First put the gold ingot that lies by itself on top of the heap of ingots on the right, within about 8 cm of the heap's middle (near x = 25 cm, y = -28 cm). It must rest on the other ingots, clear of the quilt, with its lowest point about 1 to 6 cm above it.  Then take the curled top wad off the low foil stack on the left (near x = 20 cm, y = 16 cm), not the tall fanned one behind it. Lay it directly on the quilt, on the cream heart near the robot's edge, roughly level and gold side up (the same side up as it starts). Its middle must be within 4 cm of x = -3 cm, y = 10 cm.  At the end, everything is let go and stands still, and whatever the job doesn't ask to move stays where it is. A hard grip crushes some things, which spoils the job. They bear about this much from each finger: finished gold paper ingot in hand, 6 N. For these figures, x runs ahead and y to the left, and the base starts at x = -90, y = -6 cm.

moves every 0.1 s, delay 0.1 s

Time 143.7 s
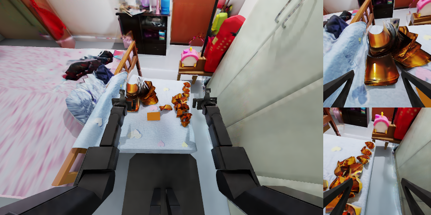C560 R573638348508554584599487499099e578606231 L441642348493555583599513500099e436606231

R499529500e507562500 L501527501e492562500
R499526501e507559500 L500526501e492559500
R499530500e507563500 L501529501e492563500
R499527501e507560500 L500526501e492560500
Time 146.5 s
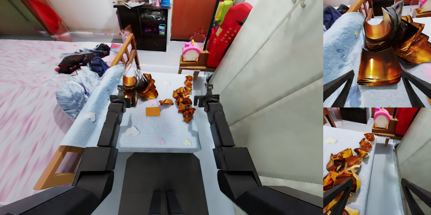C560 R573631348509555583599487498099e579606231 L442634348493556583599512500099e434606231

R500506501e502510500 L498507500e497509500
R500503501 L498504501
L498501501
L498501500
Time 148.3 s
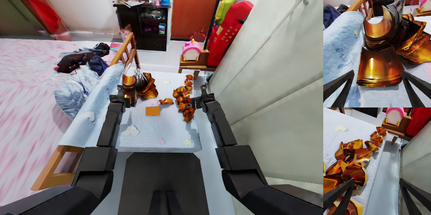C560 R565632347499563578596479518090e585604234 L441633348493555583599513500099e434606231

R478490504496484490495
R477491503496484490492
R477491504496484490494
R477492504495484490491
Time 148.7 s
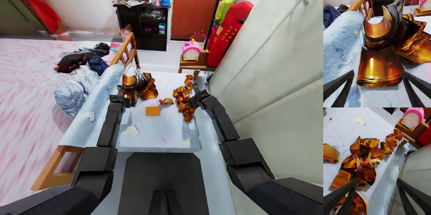C560 R556631347490570570585470543079e590601241 L441633348493555583599513500099e434606231

R478493504495484491494
R478495504495485491492
R479499503495485491495
R478502503494484491495
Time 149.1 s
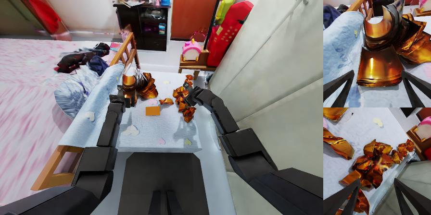C560 R546628347484577561568463564068e592598250 L441633348493555583599513500099e434606231

R480505502492485490500
R481505503493486490500
R479505503493485491500
R477508501492485491500
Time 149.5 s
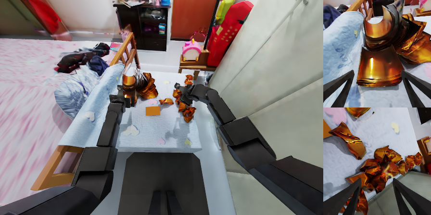C560 R538629347482585549545462581064e592593261 L441633348493555583599513500099e434606231

R476507503493485491500
R472507502493485492500
R474508502492485491500
R474509501492485491500
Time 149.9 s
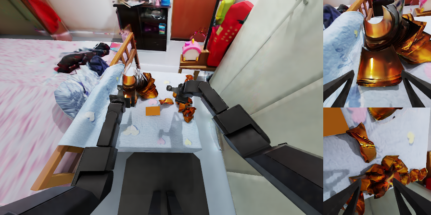C560 R530631347484592537520467592064e588588272 L441633348493555583599513500099e434606231

R475509502493485491500
R484507501495492495500
R487506502495493495500
R486507500495491494500
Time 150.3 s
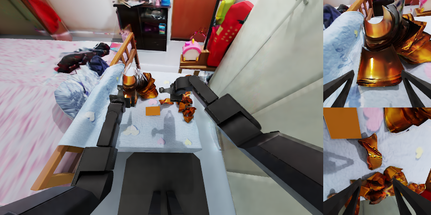C560 R522634347488596525498474597064e580583283 L441633348493555583599513500099e434606231

R484505502496491494500
R486502501498494497500
R491504501498496497500
R494505501497496496500
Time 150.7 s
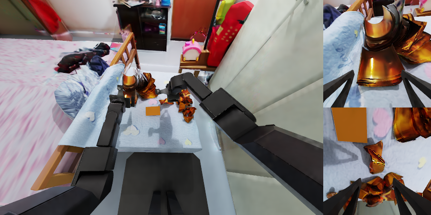C560 R517635347491598520487479597064e576580288 L441633348493555583599513500099e434606231

R492503502497495495500
R489501502498495496500
R490503502498495496500
R492504501498495496500
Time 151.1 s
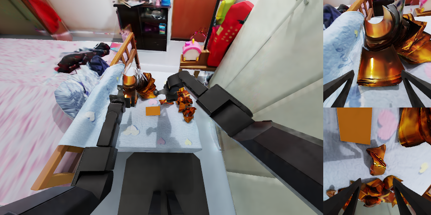C560 R515635347494598516481483597064e573577291 L441633348493555583599513500099e434606231

R494503502499497497500
R496501502
R499501501
hold
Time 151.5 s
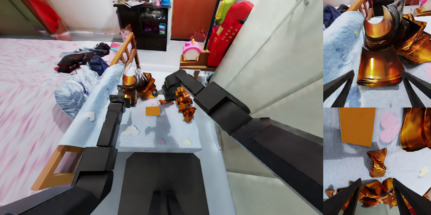C560 R513636347495599515477485596064e570576293 L441633348493555583599513500099e434606231

R499501501
R498501501
R498501501
R498500501
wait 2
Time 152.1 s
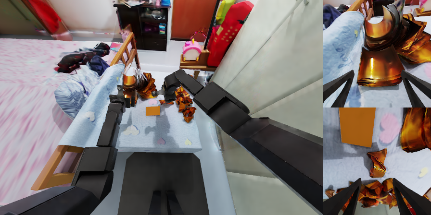C560 R513636347496599515476485596064e569576293 L441633348493555583599513500099e434606231

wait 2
R497512500
R495522501
R494524498498499499500
R497519499
R500515502
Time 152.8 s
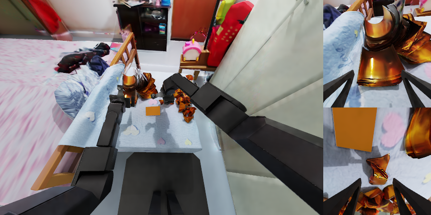C560 R511643347496599514475485596064e567575294 L441633348493555583599513500099e434606231

R502513502
R502512500
R500509501
R500508502
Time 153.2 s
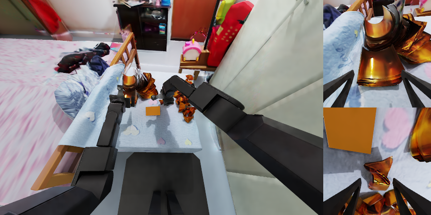C560 R511647348496599514475486596064e565574295 L441633348493555583599513500099e434606231

R499508502
R500509500
R500507500
R500504500
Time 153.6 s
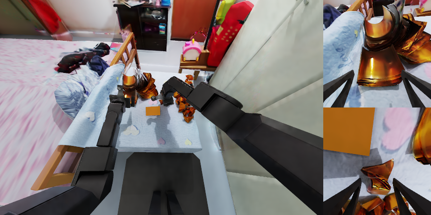C560 R511650348496599514475486596064e563573296 L441633348493555583599513500099e434606231

hold
hold
hold
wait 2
R500500500501500501476
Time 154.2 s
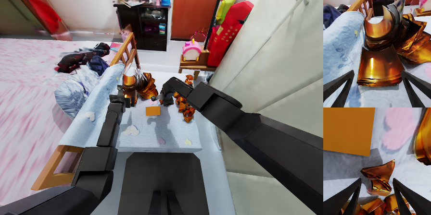C560 R511651348497599514475486596064e563573296 L441633348493555583599513500099e434606231

R500500500501500501476
R501501499500500500489
hold
hold
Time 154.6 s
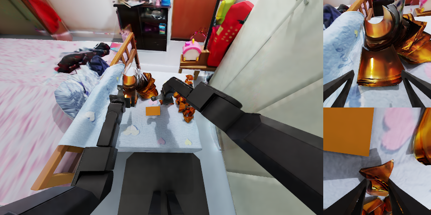C560 R511651349496599514476485596041e562573296 L441633348493555583599513500099e434606231

hold
hold
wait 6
R501480499
R501458498
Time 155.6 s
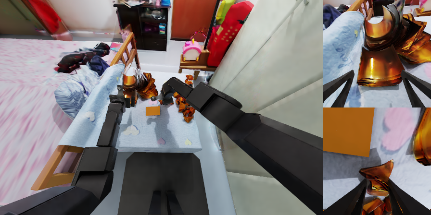C560 R511650348498599514475486596041e563573296 L441633348493555583599513500099e434606231

R509453513503503504500
R520460524505507504500
R533478526503509501500
R533487528503509501500
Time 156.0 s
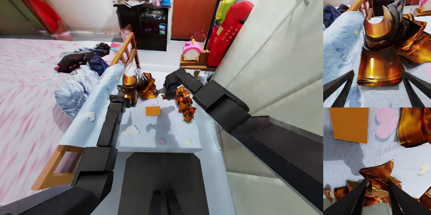C560 R516636351497599515481484597041e570574294 L441633348493555583599513500099e434606231

R531492526503509500500
R533498524502510499500
R537501523501510499500
R537501522501509499500
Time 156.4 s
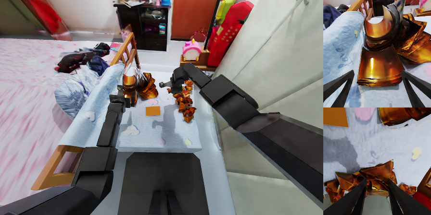C560 R526632360497598520491479597041e575570296 L441633348493555583599513500099e434606231

R527500516501507498500
R522501513500506498500
R518503512500505499500
R519501513500506499500
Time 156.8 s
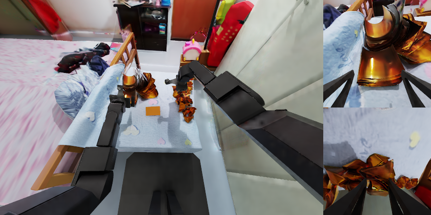C560 R534632365499598522498478598041e578567297 L441633348493555583599513500099e434606231

R518501511500505499500
R518502508500504499500
R518502507500504498500
R516502507500504498500
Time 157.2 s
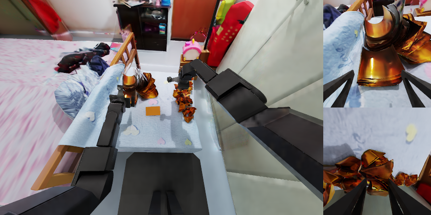C560 R538632369499597523503477597041e578565298 L441633348493555583599513500099e434606231

R513501507500503499500
R514501507500503499500
R515501507500503498500
R513501505500503498500
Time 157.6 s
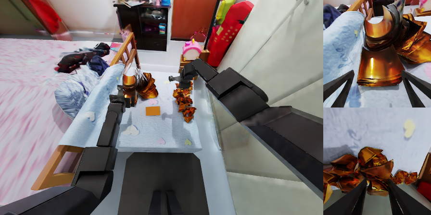C560 R540632370499597524505477597041e579564299 L441633348493555583599513500099e434606231

R510501503
R507501502
R506501502
R506501502
R506501502
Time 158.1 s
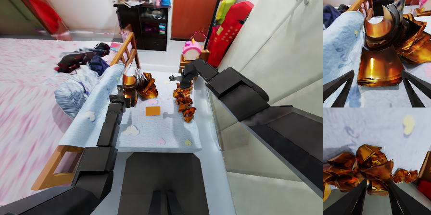C560 R542633371500597524506476597041e579564299 L441633348493555583599513500099e434606231

R504500501
R503500501
hold
hold
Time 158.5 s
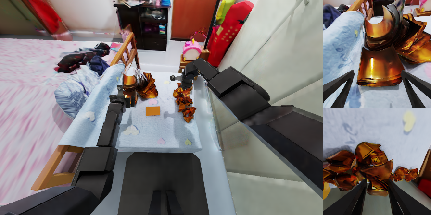C560 R543633371501597523507477597041e579563299 L441633348493555583599513500099e434606231

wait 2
R499507500
R499513500
R500515498
R498513497
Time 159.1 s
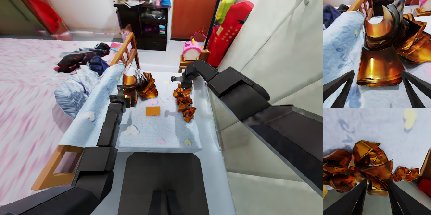C560 R545635372501597524508476597041e579563299 L441633348493555583599513500099e434606231

R494510498
R493509498
R494509498
R495509499
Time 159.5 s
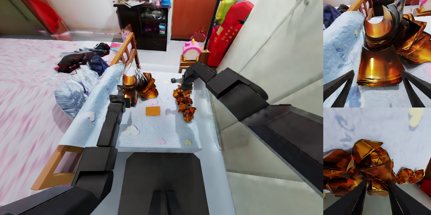C560 R545639372501597524508476597041e578563300 L441633348493555583599513500099e434606231

R495507499
R495504499
R494501500
R494501500
